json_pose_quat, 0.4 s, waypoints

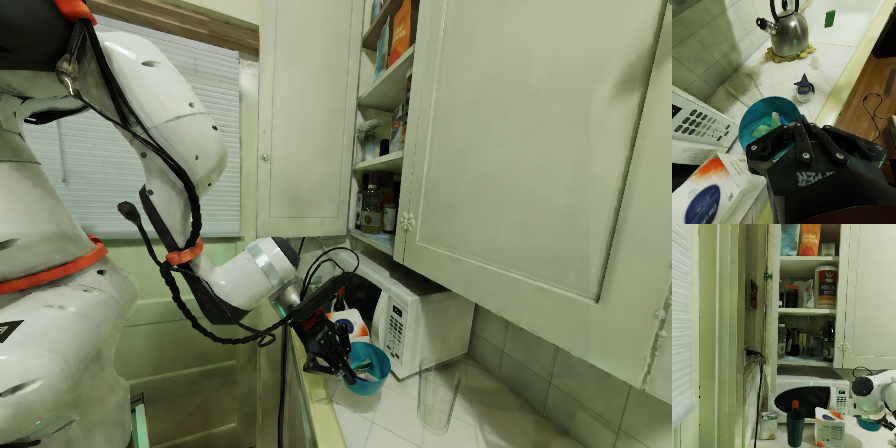R 368 -175 152, 26 -70 -66, -96 -14 -24, 5. Camera 54 -409 515, 71 69 -13, 70 -71 7
{"arm": {"position": [0.368, -0.175, 0.152], "rotation": [0.178, 0.657, -0.631, 0.372], "gripper": 0.005}}

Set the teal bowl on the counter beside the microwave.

{"arm": {"position": [0.384, -0.172, 0.081], "rotation": [0.181, 0.641, -0.645, 0.375], "gripper": 0.000}}
